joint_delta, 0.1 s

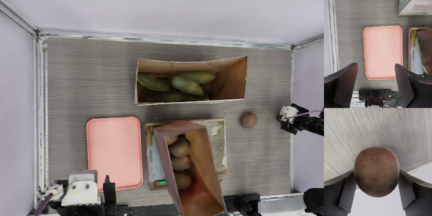R joints -30 125 101 -60 -16 -100, 398 -518 42, 23 20 -95, 93 -35 15, 65. L joints -6 86 128 -89 -3 -4, 285 289 380, 66 0 -75, 0 -100 0, 65. Camera 455 204 852, -1 -17 -99, 0 -99 17

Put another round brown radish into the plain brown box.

R496469599390500496460 L500500500500500500501
